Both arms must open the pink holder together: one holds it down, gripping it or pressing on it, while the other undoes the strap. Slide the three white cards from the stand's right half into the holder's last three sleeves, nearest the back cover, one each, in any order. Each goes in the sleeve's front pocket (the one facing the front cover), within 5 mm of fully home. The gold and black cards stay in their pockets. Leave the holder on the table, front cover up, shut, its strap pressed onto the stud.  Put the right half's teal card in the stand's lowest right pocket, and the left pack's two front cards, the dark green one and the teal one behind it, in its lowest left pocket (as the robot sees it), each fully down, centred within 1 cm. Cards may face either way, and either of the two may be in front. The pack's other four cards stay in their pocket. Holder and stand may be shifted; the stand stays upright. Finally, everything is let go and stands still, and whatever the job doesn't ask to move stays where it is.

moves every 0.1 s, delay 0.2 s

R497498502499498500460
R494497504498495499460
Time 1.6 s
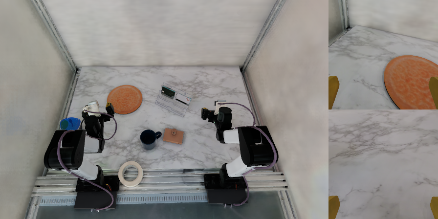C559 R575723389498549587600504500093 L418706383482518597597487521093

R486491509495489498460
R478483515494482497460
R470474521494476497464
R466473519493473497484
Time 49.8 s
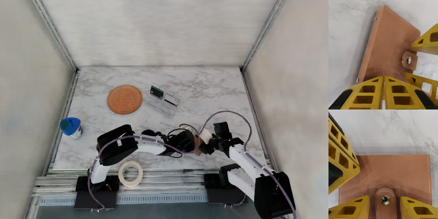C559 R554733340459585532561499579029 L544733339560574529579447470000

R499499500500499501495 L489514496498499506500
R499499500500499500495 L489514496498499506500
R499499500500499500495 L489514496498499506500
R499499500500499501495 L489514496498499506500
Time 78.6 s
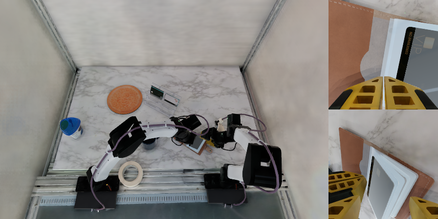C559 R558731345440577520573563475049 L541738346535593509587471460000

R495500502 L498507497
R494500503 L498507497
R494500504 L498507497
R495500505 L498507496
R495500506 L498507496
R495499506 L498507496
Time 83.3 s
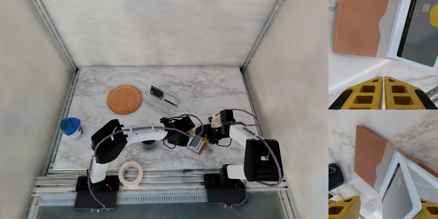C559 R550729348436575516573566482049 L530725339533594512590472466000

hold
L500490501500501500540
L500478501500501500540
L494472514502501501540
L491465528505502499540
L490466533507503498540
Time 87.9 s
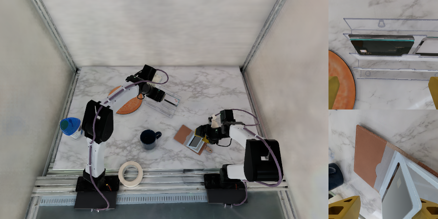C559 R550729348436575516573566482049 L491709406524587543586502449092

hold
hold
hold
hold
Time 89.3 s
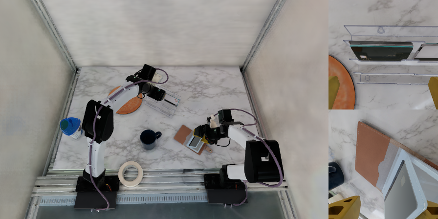C559 R546728347436576514573565482049 L492708407526586545586501449092

R480489520502503501500
R479492522502502501500
R479502522
R480509521
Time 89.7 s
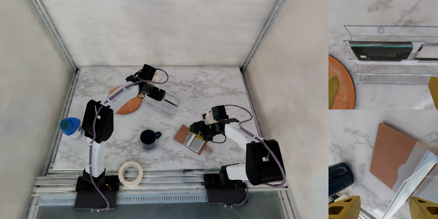C559 R540723351436575514573566482049 L492708407526586545586501449092

R487518516
R494521512502502500500
R500521509503502500500
R503524502
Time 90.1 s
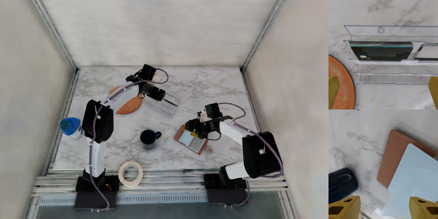C559 R536726354436575514573566481049 L492708407526586545586501449092

R505521498
R504517497
R514505492500498500500
R524497486500495500500
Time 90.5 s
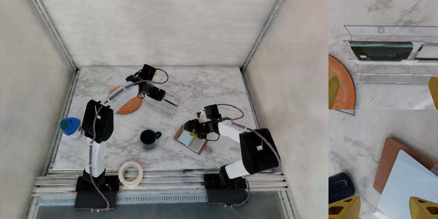C559 R536729355436575516573566482049 L492708407526586545586501449092

R533494476499491500500
R533490469499487501500
R528490467499486502500
R516492474500487502500
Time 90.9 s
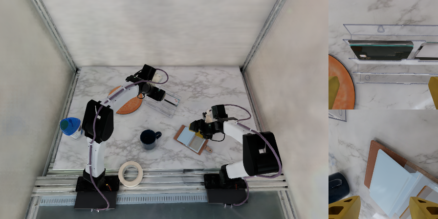C559 R545728354438576516574564481049 L492708407526586544586501449092

R511495476500487503500
R510498479500489504500
R511500481500491504500
R509501484500492504500
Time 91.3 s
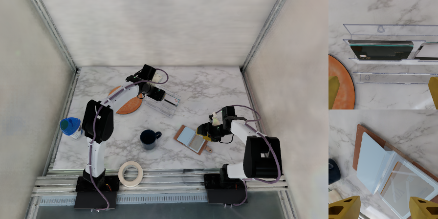C559 R554727348438577511576563487049 L492708407526586544586501449092

R505501485500492504500
R503502486499493504500
R502502488498494505500
R502502488498494505500
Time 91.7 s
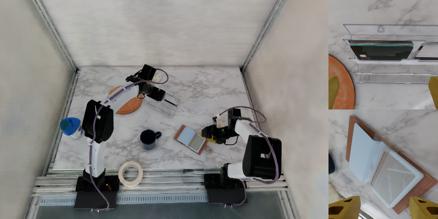C559 R558727345438578510577563491049 L492708407525586544586501449092

R502502489498495505500
R502501489498495504500
R499501491498496504500
R497500493498497504500
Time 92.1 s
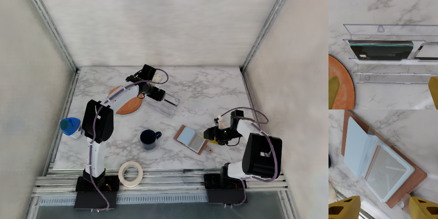C559 R561728343437578508577563494049 L492708407525586544586501449092

R496501494497497504500
R496501494497498504500
R496501494497498504500
R496500494497499504500
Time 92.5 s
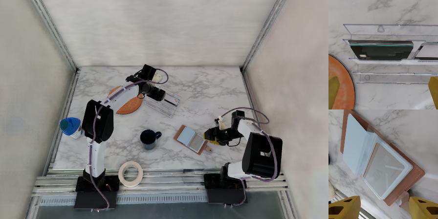C559 R561728343437578507577563495049 L492708407525586544586501449092

R496500495497499504500
R497499497498499503500
R497499498
R498499500
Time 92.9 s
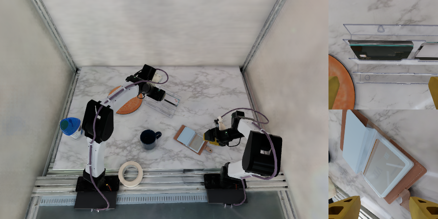C559 R561728341435576504576565495049 L492708407525586544586501449092

hold
hold
hold
hold
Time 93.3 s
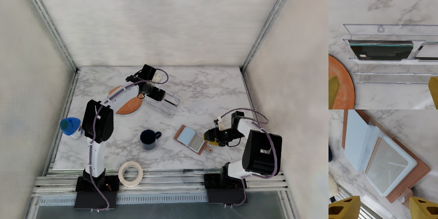C559 R560728341435575504575566495049 L492708407525586544586501449092

L501505503498501501500
L503510506496501502500
L504515510495501503500
L505517514495501504500
L504519511494501504500
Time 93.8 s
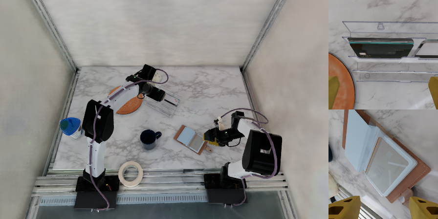C559 R560728341435575504575566495049 L492709408525587543586501449092

L502518508495502504500
L502515507496502503500
L502514508496502502500
L502512508497501502500
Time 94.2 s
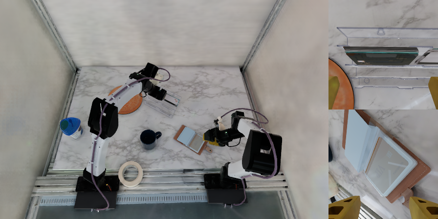C559 R560728341435575504575566495049 L493713410522589539586501448092

L503512509497501502500
L503512509498501501500
L503511510
L503511508
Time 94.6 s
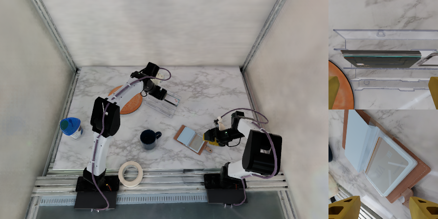C559 R560728341434575504575566495049 L494714411522590537586501448092

L502509507
L502508507
L502508506
L502508506
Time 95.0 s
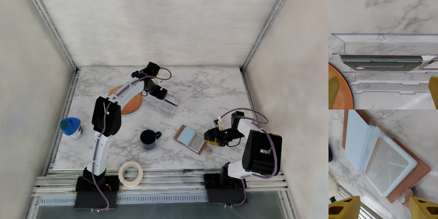C559 R560728341434575504575566495049 L494714412521590537586501448092

L501508504
L500506502
L499501501
L500498502
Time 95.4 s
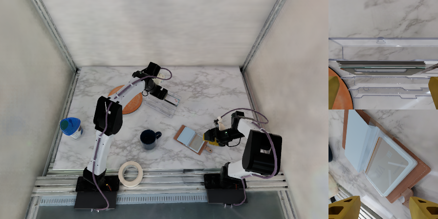C559 R560728341434575504575566495049 L494716413521591536585501448092

L500498501
hold
hold
hold
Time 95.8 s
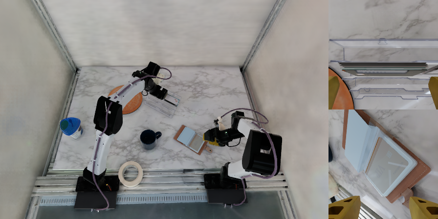C559 R560728341434575504575566495049 L494716413521591536585501448092

hold
L500502499
L500503500
L501503501
L502503503
L503503504
L502502503
L502500502
hold
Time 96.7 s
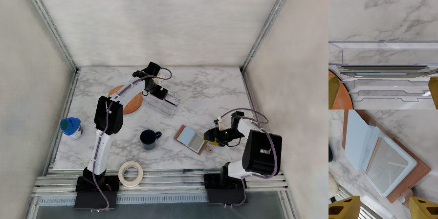C559 R560728341435575504575566495049 L495717414521591536585501448092

hold
hold
hold
hold
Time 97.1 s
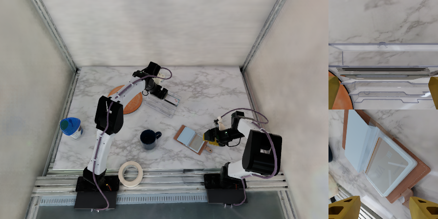C559 R560728341435575504575566495049 L495717414522591536585501448092

hold
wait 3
L500500500500500500495
L500500500500500500495
L500500500500500500495
